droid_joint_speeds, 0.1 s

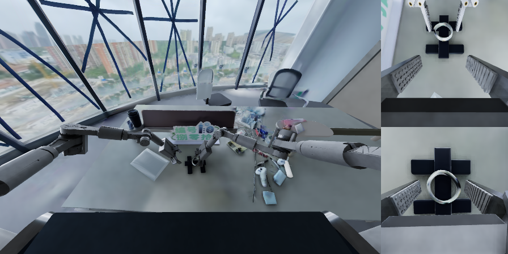R joints -48 86 47 -61 60 64 -52, 485 -46 50, -2 38 -93, 100 5 0, 78. L joints 25 71 -7 -86 -75 37 11, 475 71 116, 4 -51 -86, -100 -6 -1, 78. Torso joints 200. Base. Camera 58 -2 811, 73 0 -68, 0 -100 0

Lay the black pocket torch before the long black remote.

[0.00, -0.08, -0.01, -0.18, 0.00, 0.10, 0.12, 0.00, 0.00, 0.00, 0.00, 0.00, 0.00, 0.00, 0.00, 0.01, 0.000, 0.000, 0.000, 0.00]
